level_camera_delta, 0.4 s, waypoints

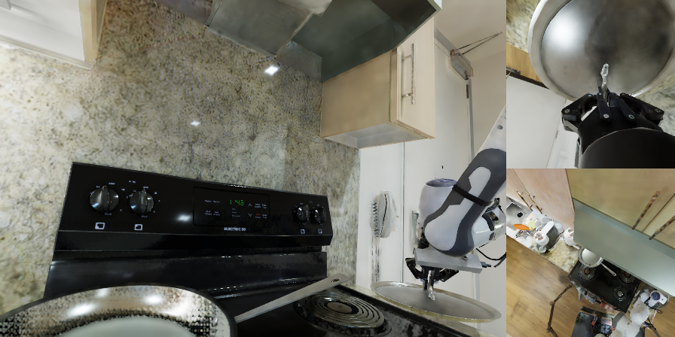R 556 193 797, 20 87 46, -92 1 39, 11. Camera 293, -1 -15 99, 100 -9 0

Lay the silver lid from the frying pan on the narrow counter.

R501534508502502501489
